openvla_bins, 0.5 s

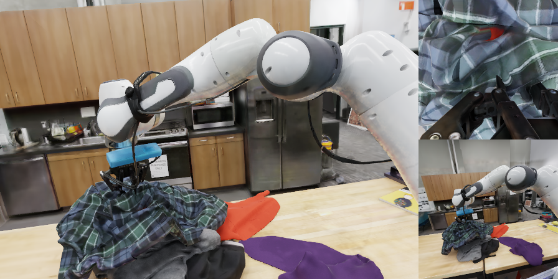R -249 169 779, 1 95 32, -82 19 -54, 35. Camera 594, -9 -96 -26

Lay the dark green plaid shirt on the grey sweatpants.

118 168 133 128 128 129 0
